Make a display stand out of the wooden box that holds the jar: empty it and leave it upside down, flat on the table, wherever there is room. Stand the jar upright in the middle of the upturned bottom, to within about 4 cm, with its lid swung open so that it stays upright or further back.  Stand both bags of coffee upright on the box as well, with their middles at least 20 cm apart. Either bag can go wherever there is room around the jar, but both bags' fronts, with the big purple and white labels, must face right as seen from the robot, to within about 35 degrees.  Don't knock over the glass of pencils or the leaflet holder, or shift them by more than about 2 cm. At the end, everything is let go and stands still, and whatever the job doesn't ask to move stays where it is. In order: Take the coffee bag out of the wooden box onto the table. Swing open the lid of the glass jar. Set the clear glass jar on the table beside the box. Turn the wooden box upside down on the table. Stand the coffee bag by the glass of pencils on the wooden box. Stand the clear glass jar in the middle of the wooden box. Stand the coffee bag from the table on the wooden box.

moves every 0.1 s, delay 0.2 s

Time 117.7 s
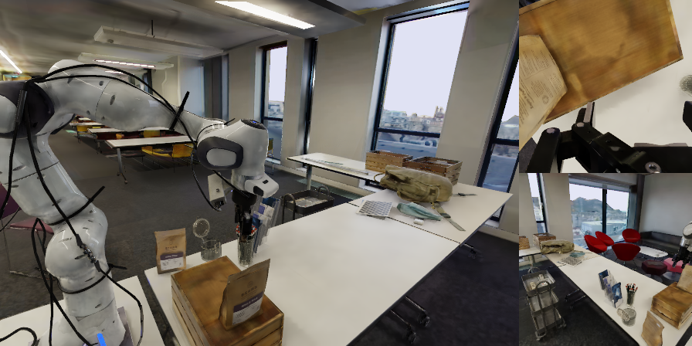C515 R485597423490598519479479595087e378504385

R484511536498512498500
R484511537498513498500
R483512541498514499500
R485511534499511499500
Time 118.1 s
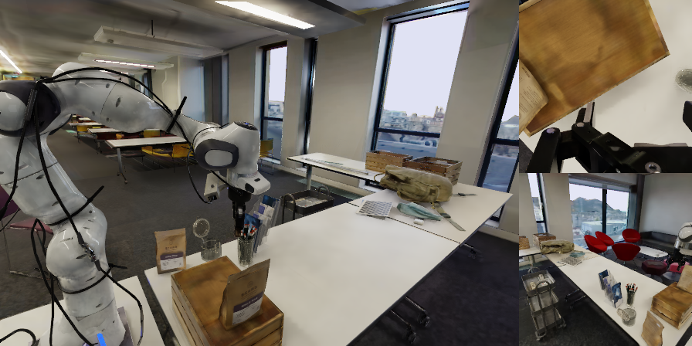C515 R482599435492598517489482598087e377504386

R485511535499511499500
R485512536499513499500
R484514541498514499500
R487513534498511500500
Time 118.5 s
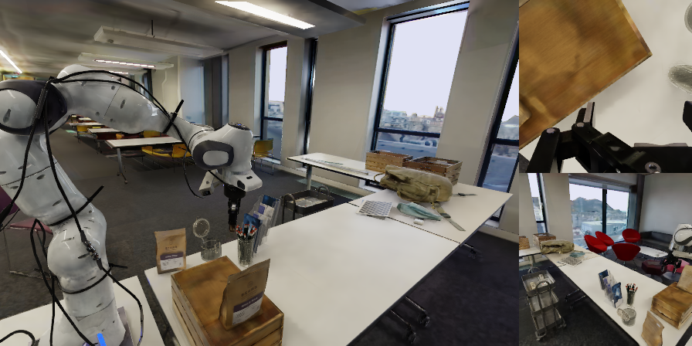C515 R478601446494599516500484599087e377504388

R487514536498512500500
R488515537498513500500
R487515542498514500500
R489513535498511500500
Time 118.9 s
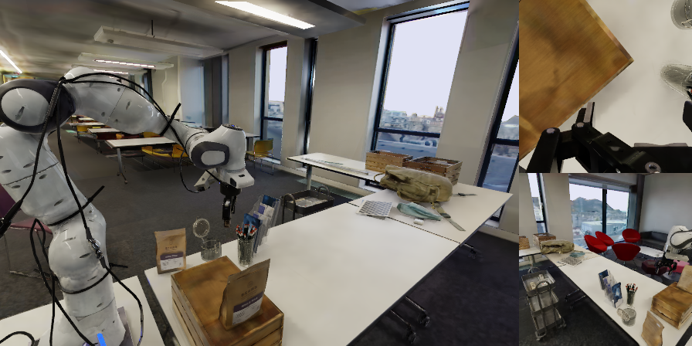C515 R474604457496599514510486599087e377504390

R489512537498511500500
R490511539498513500500
R490512545498514500500
R492510537498511500500
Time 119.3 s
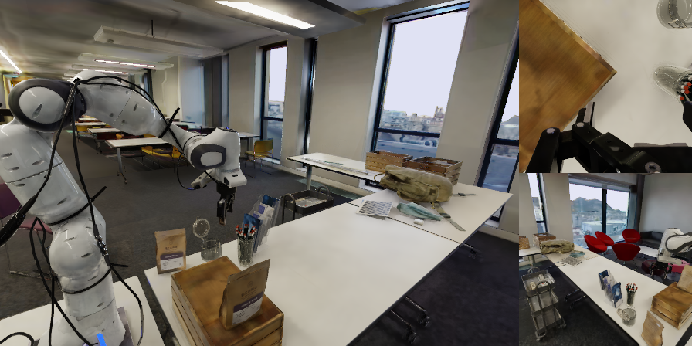C515 R470607468497599512521488597087e379504393

R492511538497511500500
R493512539497512500500
R492513543496513500500
R494512536497511499500
